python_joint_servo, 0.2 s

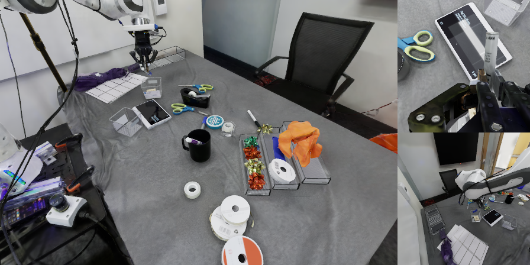R joints 27 50 0 -66 -17 85 -29, 588 209 174, -31 -48 -82, -84 54 1, 13. Camera 265 -714 605, 40 62 -67, 81 -59 -6
arm.servo_j([0.473, 0.879, -0.009, -1.148, -0.294, 1.489, -0.505])
arm.gripper.move(0.013)

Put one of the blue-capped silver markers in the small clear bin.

arm.servo_j([0.473, 0.899, -0.010, -1.152, -0.294, 1.513, -0.498])
arm.gripper.move(0.000)
